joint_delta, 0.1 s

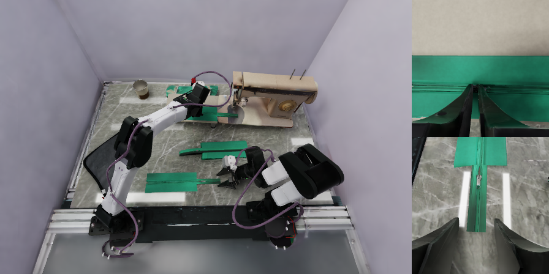R joints 19 86 4 38 -63 -39, 142 -110 22, 2 95 -32, 100 -3 -2, 48. L joints -41 134 112 -28 -26 -21, 478 -24 86, 73 -5 -68, -14 -99 -8, 10. Camera -134 -8 861, 51 -7 -86, -9 -100 2

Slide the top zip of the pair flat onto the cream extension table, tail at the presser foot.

R500500500500500500501 L508492489510512500490
